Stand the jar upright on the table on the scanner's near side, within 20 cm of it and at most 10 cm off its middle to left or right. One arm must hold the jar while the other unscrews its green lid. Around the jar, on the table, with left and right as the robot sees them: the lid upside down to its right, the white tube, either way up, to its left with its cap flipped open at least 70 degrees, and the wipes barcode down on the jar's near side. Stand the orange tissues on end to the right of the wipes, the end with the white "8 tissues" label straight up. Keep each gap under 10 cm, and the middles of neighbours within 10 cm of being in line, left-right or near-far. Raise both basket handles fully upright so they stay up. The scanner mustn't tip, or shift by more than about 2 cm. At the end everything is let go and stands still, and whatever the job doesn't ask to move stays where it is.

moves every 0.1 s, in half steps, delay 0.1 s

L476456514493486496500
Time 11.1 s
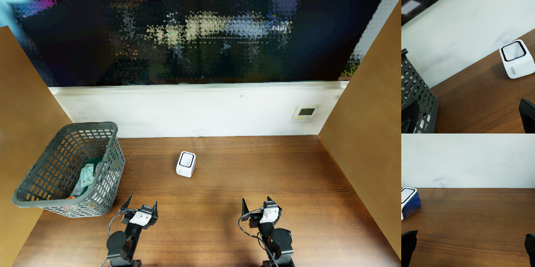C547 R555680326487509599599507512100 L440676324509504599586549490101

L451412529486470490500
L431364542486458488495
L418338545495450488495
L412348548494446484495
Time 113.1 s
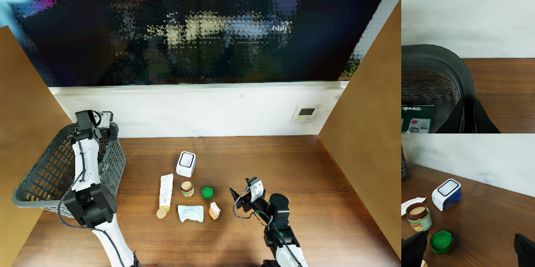C547 R538673338448522583585502553079 L392654399499564577600500502011

L500496500504500501500
L500494500508500502500
L500488498516498500500
L499482498523498500500
L500474494532500498500
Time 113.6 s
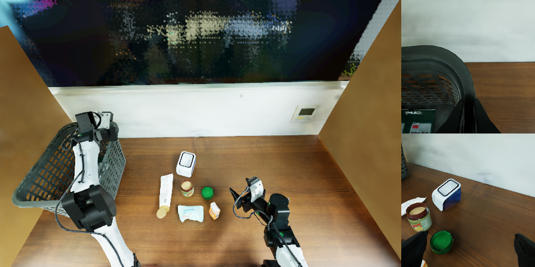C547 R538673338448522583585502553079 L392653399498559581600501502011

L501470490538500497500
L502466486545500495500
L503464482547500495500
L502466478545502493500
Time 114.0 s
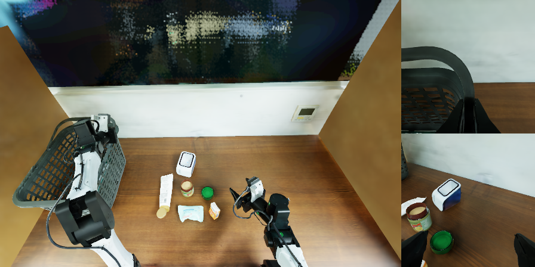C547 R538673338448522583585502553079 L392647398496536593600503503011

L503468474545502493500
L503472474541502492500
L502478476535502492500
L498488485518502492500
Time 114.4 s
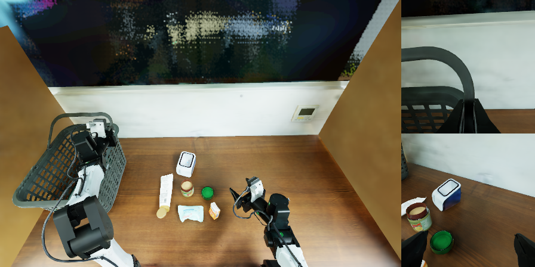C547 R538673338448522583585502553079 L392642395497509600600504503011

L496496493506502491500
L495498497502500492500
L495498497502500492500
L495498497502500492500
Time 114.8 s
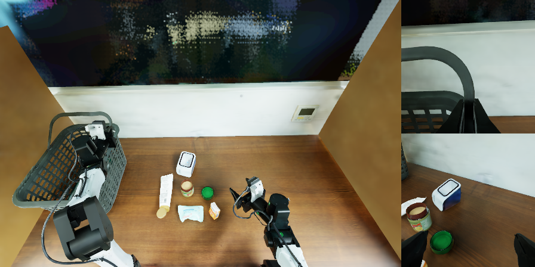C547 R538673338448522583585502553079 L393641394498504600600503502011

L492498498502500492500
L494500499501500494500
L494500499
L494500500
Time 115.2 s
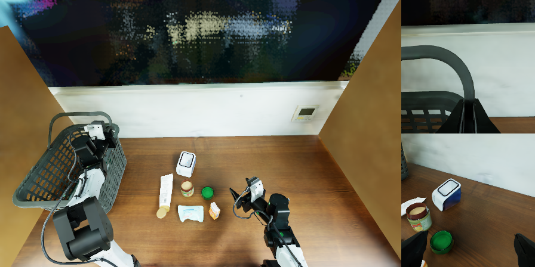C547 R538673338448522583585502553079 L393640393499503600600501501011

L496500501
L496502501
L496502501
L496502501
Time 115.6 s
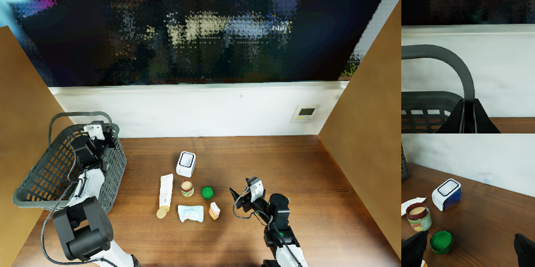C547 R538673338448522583585502553079 L393640393499503600600500501011

L496502501
hold
L496502501
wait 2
L496502501500498500536
L498502501500498500536
L501504502498500501520
L509504504
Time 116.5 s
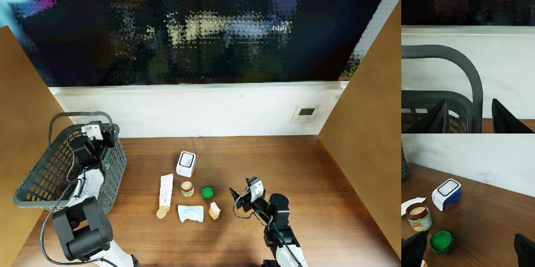C547 R538673338448522583585502553079 L391640393497502600600498503046

L511502505
L511502505
L509500504
L507500504
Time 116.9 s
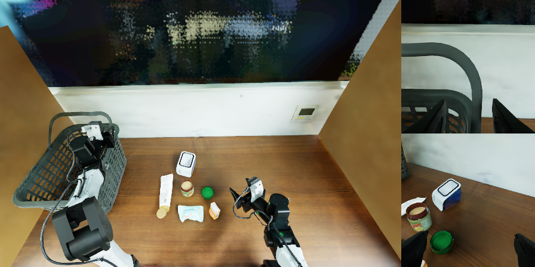C547 R538673338448522583585502553079 L391641393497503600600498503046

L503498513499478504500
L498498524499452504500
L492500523488440514500
L478502515478434523500
